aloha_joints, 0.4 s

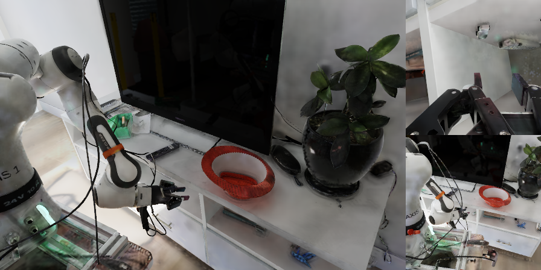R joints 37 85 -22 -116 -128 122 -138, 444 -144 -95, 74 -53 -40, 63 76 16, 41. Camera -173 -640 685, 72 44 -54, 48 -88 -8
[0.637, 1.481, -0.383, -2.026, -2.228, 2.137, -2.413, 0.47]

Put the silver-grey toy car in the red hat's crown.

[0.567, 1.544, -0.375, -1.923, -2.236, 2.151, -2.512, 0.46]
